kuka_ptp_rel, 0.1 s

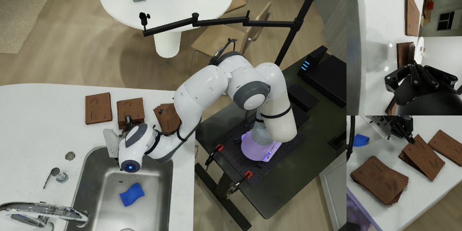R joints -31 26 12 -107 -70 102 -139, 480 -414 59, -38 -79 -48, -20 -44 88, 4. Camera 681 196 1039, -33 -44 -84, -81 59 1

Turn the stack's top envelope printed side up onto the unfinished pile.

PTP_REL {A1 0.01, A2 0.11, A3 -0.01, A4 -0.04, A5 -0.05, A6 0.04, A7 0.14}
GRIP(0.0)
